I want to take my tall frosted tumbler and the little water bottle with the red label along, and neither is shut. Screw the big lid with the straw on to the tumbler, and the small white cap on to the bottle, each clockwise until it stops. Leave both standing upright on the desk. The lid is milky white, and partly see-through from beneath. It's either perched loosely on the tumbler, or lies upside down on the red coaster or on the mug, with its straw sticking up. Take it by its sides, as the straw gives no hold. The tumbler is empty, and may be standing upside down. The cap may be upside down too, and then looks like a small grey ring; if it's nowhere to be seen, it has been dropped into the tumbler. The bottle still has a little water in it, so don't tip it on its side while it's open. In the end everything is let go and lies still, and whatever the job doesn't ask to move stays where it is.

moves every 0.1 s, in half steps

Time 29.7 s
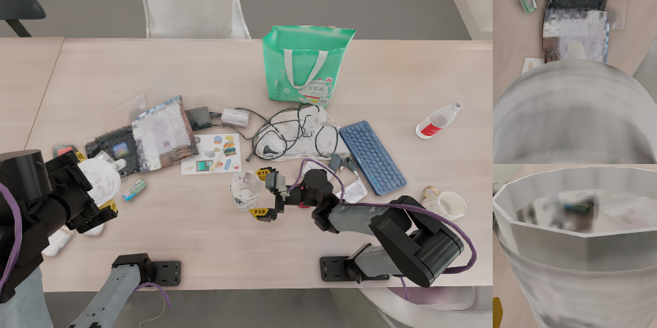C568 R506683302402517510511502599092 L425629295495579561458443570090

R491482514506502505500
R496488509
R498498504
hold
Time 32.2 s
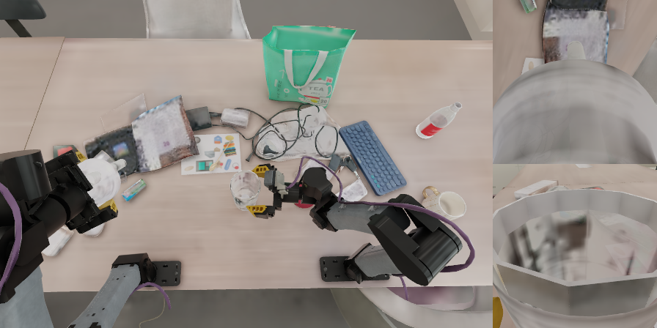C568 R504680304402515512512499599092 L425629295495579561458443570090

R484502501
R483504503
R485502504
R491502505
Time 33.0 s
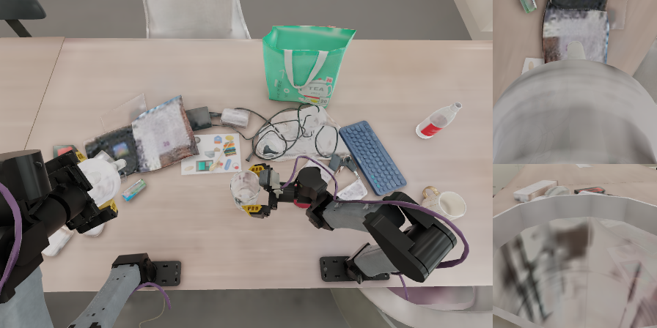C568 R501680304402515512512500599090 L425629295495579561458443570090

R499502502498500499492
R500502500498500499484
R500504500498500499484
R501506498498500499484
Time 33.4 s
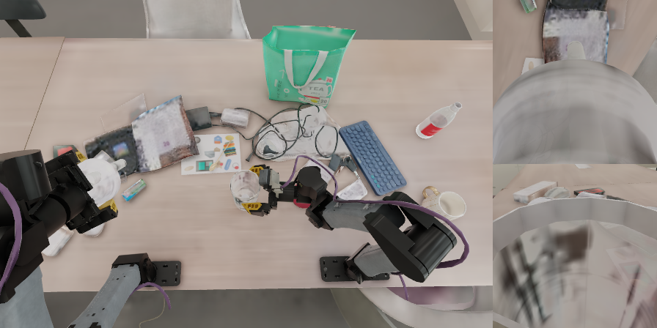C568 R501680304402515512512499599082 L425629295495579561458443570090

R501504498498500499492
R501504498498500499492
R501504498498500499492
R501504498
R501504498
R501504498
R501504498
R501504498
R501504498
R501504498
R501504498
R501504498
R501504498
R501504498
R501504498
R501504498
R501504498
R501504498
R501504498
R501504498
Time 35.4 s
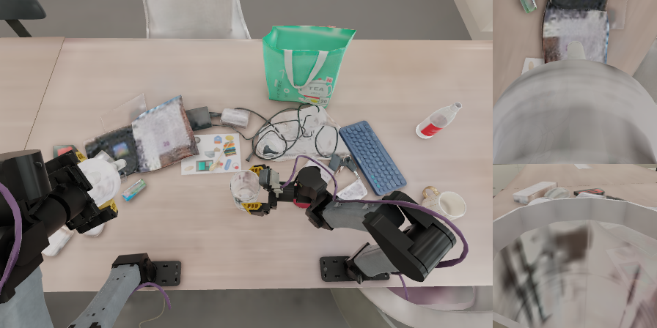C568 R501680304402515512512499599082 L425629295495579561458443570090

R501504498
R501504498
R501504498
R501504498
R501504498
R501504498
R501504498
R497470501495500497490
R493434501490502498490
R460420501457514493490
R427410505430526493490
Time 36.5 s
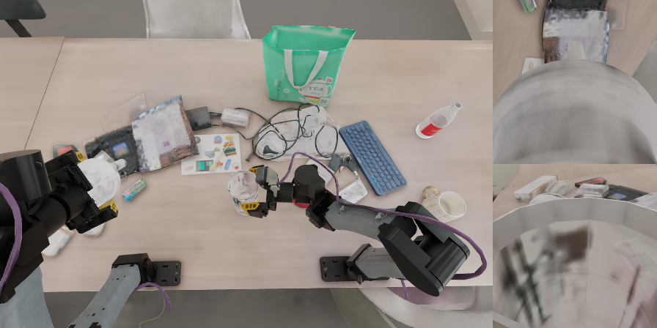C568 R500679303403521511514509599082 L425629295495579561458443570090

R411422500414538490490
R421444498405550486490
R446468488403560481490
R458476480406568478490
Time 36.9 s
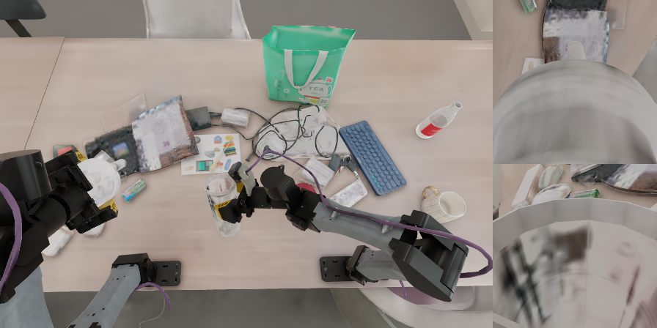C568 R485676296410542513536553577082 L425629295495579561458443570090

R474480470415576478490
R486480465423580477490
R505486461432588475490
R520492458440592472490
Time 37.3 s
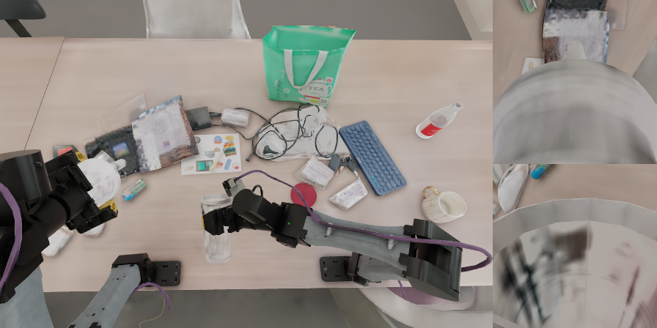C568 R482680284427566519568565534082 L425629295495579561458443570090

R546498458456598471490
R567506456469602468490
R584522471472594476490
R589532489474584485490
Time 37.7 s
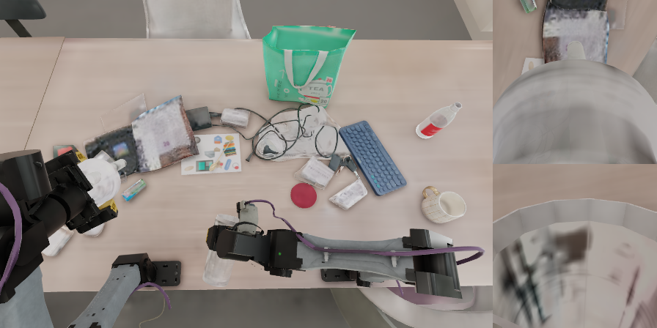C568 R490686272452583529585552492082 L425629295495579561458443570090

R567542514464562505490
R544550528457540520490
R516528527459522531490
R483496521465510541490
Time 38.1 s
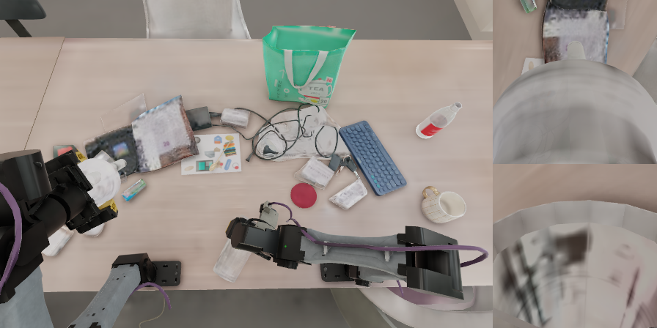C568 R501700274460589521580545461082 L425629295495579561458443570090

R473484514473502538490
R472478513475498539490
R473466514475498539490
R479464512474496536490
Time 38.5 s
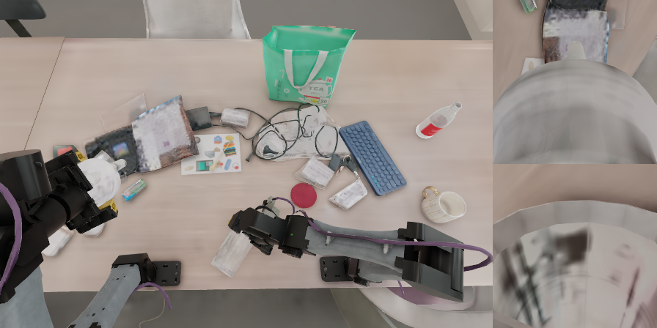C568 R501701277450586512573549452082 L425629295495579561458443570090

R486464507471494533490
R489464504470494530490
R492464503470492530490
R492466503470492530490
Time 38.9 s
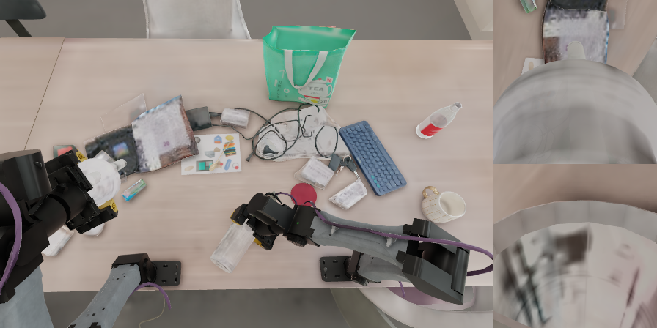C568 R501699279442581501567549444082 L425629295495579561458443570090

R492466503470492530490
R495468502471492528490
R495470502471492528490
R495470502470492530490
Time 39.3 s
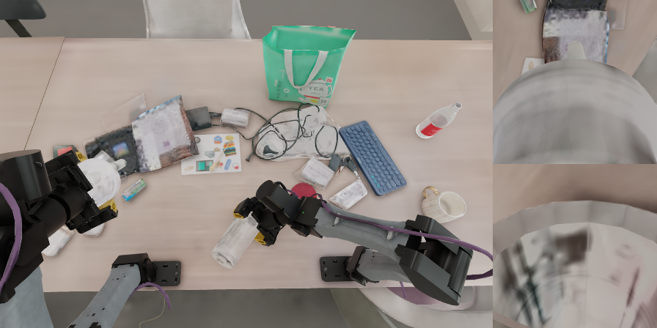C568 R502698281435576492563547438082 L425629295495579561458443570090

R494472504470492530490
R494472504470492530490
R494474504470492530490
R496476503470492530490
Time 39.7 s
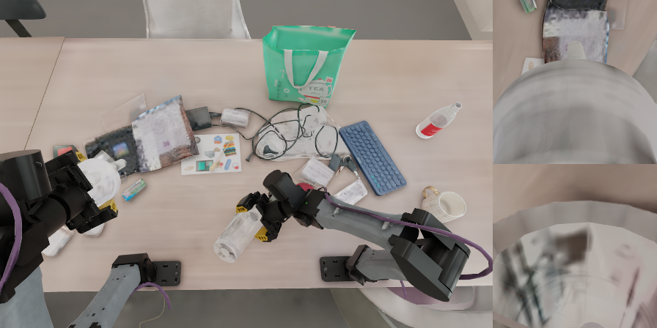C568 R502696283427566481557543430082 L425629295495579561458443570090

R497468501472492527490
R497462496475492524490
R494454493483492518490
R492442489488492516490
